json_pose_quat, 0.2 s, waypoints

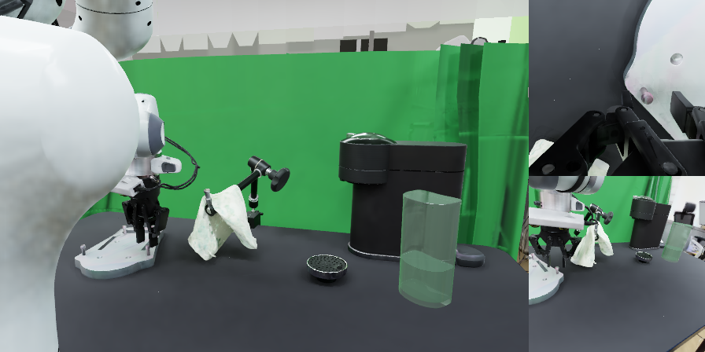R 539 277 62, 1 2 -100, 20 98 2, 37. Camera -127 -261 388, 92 33 -20, 33 -94 0
{"arm": {"position": [0.539, 0.277, 0.062], "rotation": [0.005, 0.100, 0.995, 0.010], "gripper": 0.037}}

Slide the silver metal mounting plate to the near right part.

{"arm": {"position": [0.543, 0.280, 0.047], "rotation": [0.007, 0.100, 0.995, 0.007], "gripper": 0.038}}
